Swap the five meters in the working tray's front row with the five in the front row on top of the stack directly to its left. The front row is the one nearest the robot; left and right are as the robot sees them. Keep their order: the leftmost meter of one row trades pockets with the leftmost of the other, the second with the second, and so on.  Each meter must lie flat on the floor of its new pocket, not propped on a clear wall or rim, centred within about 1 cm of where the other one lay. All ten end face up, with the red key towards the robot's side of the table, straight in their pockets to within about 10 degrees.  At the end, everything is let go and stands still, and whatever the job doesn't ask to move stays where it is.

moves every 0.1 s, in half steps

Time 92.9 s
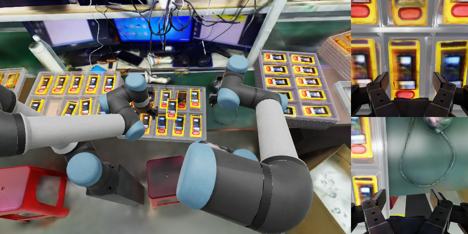C562 R555699371500600500600500494068 L462714365499600500600501493068

L665456580
L675468586
L675480586
L645488572
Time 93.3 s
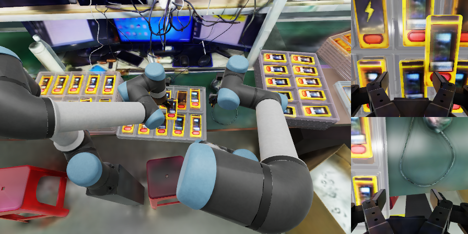C562 R555699371500600500600500494068 L481710374499600500600501493068

L617494556
L578496538
L546496522
L525494513
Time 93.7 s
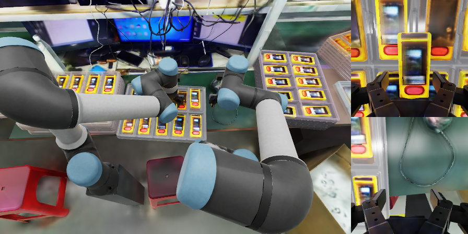C562 R555699371500600500600500494068 L492710380500600500600500493068

L515494507
L509494505
L506494502
L503494503
